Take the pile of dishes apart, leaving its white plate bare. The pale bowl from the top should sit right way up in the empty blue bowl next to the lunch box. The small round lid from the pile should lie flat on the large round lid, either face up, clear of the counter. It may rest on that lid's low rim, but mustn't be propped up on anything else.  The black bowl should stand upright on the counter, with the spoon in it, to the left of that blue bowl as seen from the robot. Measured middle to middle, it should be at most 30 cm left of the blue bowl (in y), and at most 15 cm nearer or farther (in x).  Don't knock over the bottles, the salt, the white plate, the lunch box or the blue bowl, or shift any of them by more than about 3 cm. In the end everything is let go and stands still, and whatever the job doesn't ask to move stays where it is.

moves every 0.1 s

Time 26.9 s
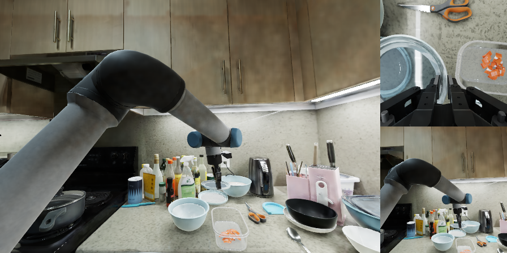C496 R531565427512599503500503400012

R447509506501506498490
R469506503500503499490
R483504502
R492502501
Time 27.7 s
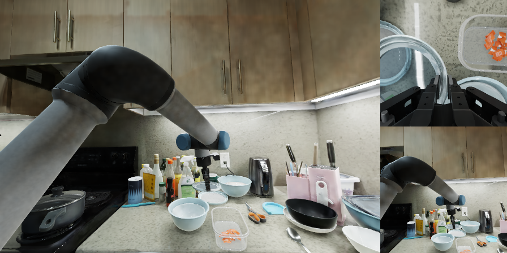C496 R521567428513599503496503400012

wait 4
R502504504
R504508508
R505512512
R505513513
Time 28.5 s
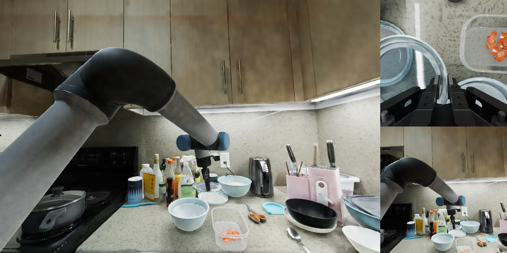C496 R521568430513599503496504400012

R506516514499500500490
R506517515
R506518516
R507519517498500500490
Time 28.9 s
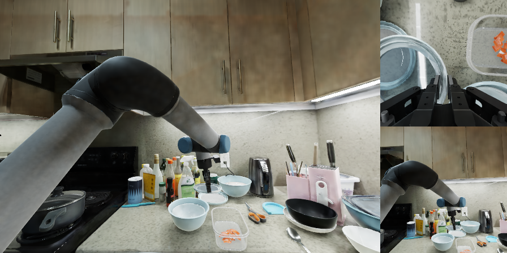C496 R522570433513599503496503400012

R506519517
R506520517
R506520517
R506521517498500501490
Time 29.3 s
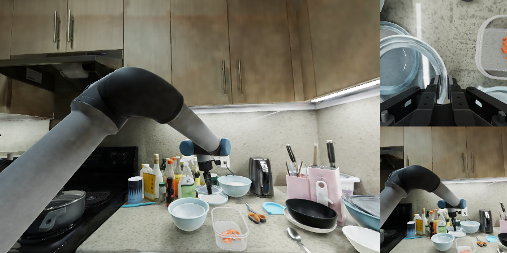C496 R524574437514599502496502400012

R507521517
R506520516
R506520516498500500490
R506520516
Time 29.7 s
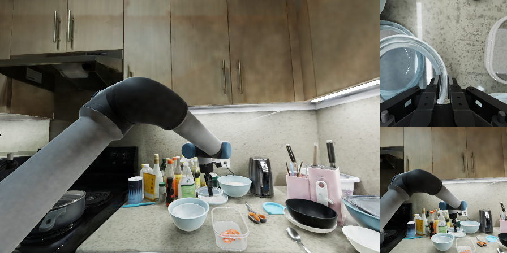C496 R526578441514599501496501400012

R506521516
R507521517498500500490
R506520516
R507519517
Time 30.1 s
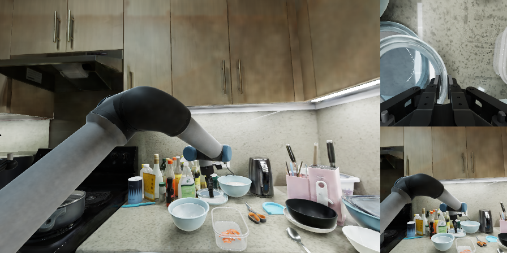C496 R527582445514599500496501400012

R507519518
R507519518
R507519519
R507518518
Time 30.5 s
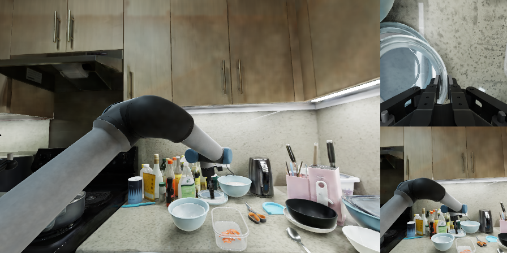C496 R529586450514599500496500400012

R507517518501500501490
R507517519
R507516519
R507516518502500501490
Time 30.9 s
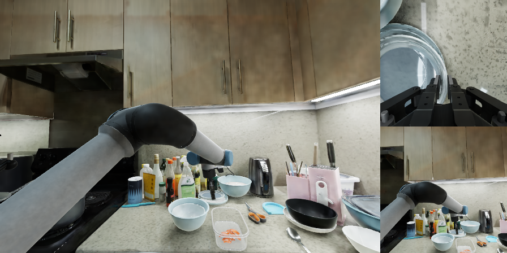C496 R531588454514599501496501400012

R506514516
R505512513
R503510510
R502509508
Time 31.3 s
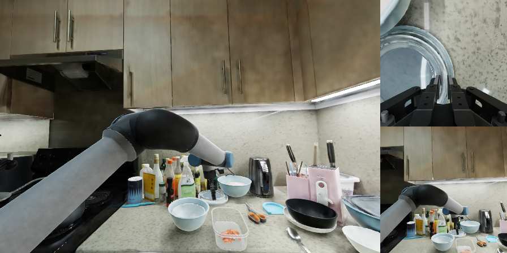C496 R532590457514599502496503400012

R501508505
R500507503
R500506502499500500514
R500505501499500500514
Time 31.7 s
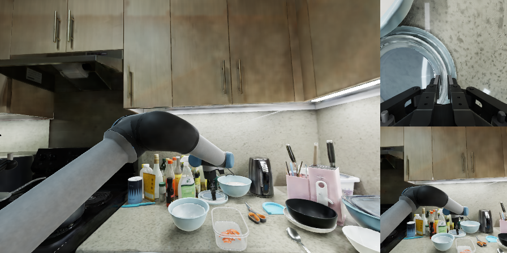C496 R532591458514599502496503400012

R499505500499500500514
R500504500499500501514
R500502500499500500506
hold
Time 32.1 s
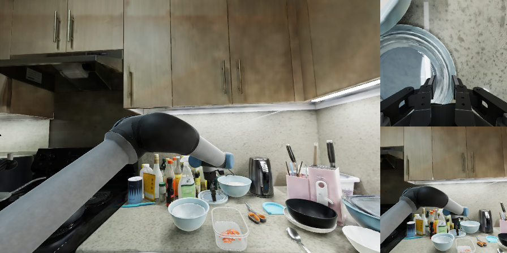C496 R532592458513599501496502400026

hold
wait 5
R500491499
R500483499
R505470492
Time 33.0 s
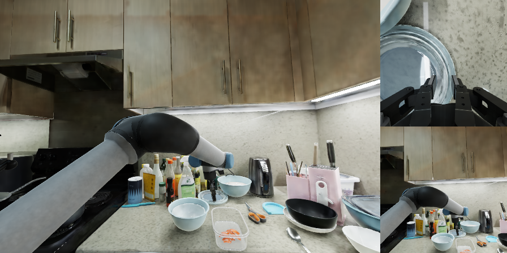C496 R532591458514599501496501400026

R510457485
R518450473
R525446462
R529447456
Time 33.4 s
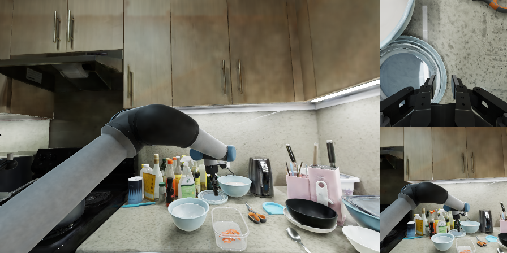C496 R535581453514599501497501400026

R531449452
R529455457
R525462462
R518472473
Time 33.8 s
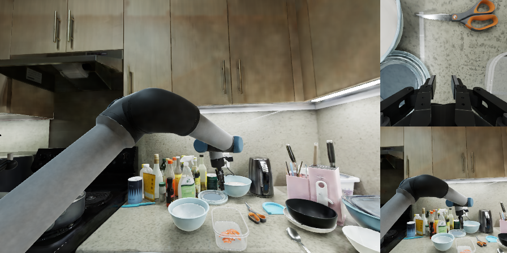C496 R542571443514599501497501400026

R511482482
R507488490
R504493494
R502495496
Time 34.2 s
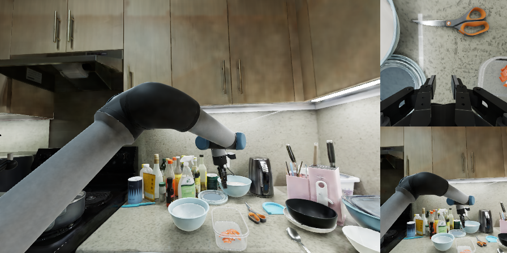C496 R544568440514599501497501400026

R501496497
R501497498
R500498499
hold
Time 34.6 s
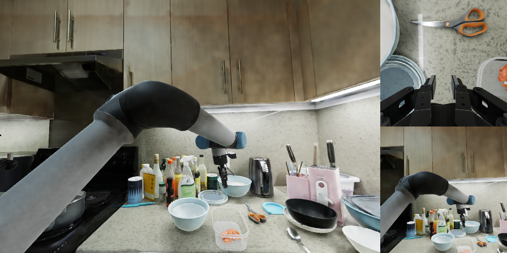C496 R545567439514599501496502400026

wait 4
R503501499501502501500
R509504493501507501500
R520508484502514502500
R533513473502523502500
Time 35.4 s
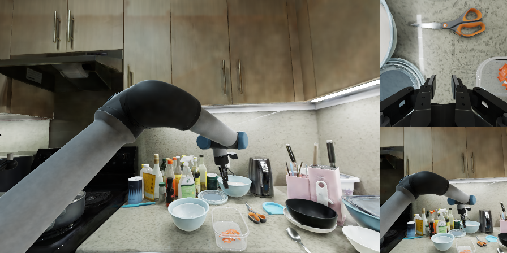C496 R546568438513599501491502400026

R545517461503532503500
R556521449503540503500
R564525438504548504500
R569528428504554504500
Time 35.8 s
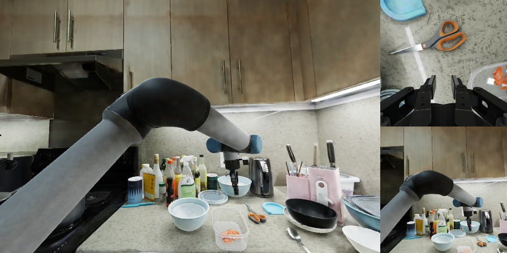C496 R559573427510599500461504408026

R572530420504558504500
R572531414504561504500
R570531410504563504500
R565530408504563504500
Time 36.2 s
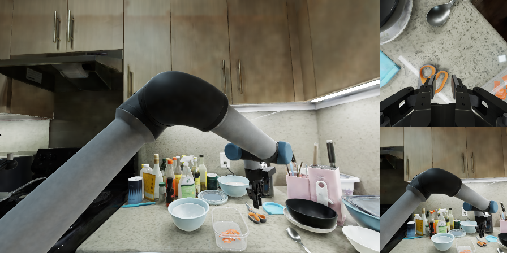C496 R576580407506600499422504438026

R559529409503561504500
R553527413503557504500
R545524420502552503500
R537521430502545503500
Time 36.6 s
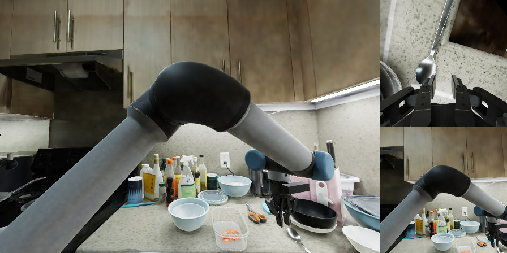C496 R590587386502600499402502481026

R529517442501537502500
R521512457501527502500
R513507472501518501500
R508504484501510500500
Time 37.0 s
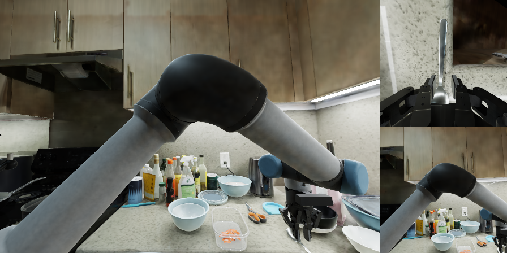C496 R595590375500600499400500506026

R504502492500505500500
R503500497
R502500499
hold
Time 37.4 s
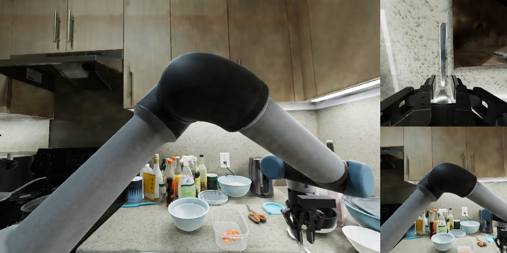C496 R596590373500600500400500510026

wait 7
R499506500
R499511500
R500515501
R500519501
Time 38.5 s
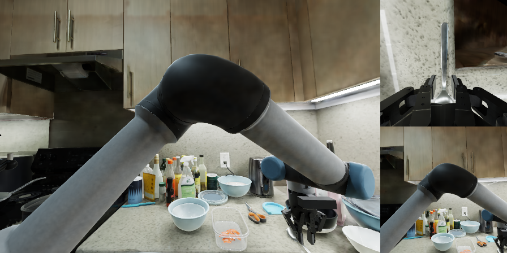C496 R597592373500600499400500510026

R500518501
R499517501
R499513500
R499510500
